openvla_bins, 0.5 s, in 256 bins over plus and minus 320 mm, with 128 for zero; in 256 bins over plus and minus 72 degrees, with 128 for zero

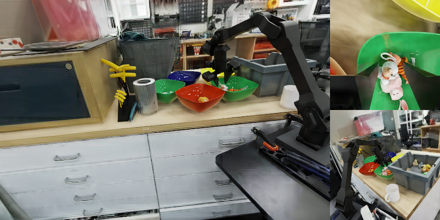R 303 -144 861, 25 73 63, 92 -39 9, 46. Camera 393, -8 -87 -48

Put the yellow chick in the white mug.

127 120 123 128 128 128 133
